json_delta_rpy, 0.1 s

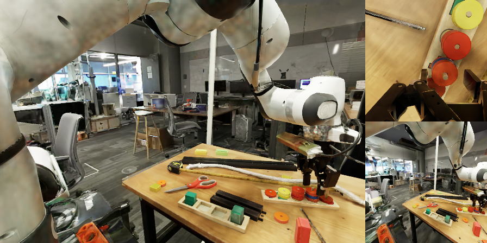R 710 -159 54, 0 0 -100, 57 82 0, 48. Camera 65 -299 395, 62 76 -21, 77 -64 -3

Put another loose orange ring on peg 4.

{"arm": {"position": {"x": -0.3, "y": -0.3, "z": -0.2}, "rotation": {"roll": 0.1, "pitch": 0.0, "yaw": -0.1}}}
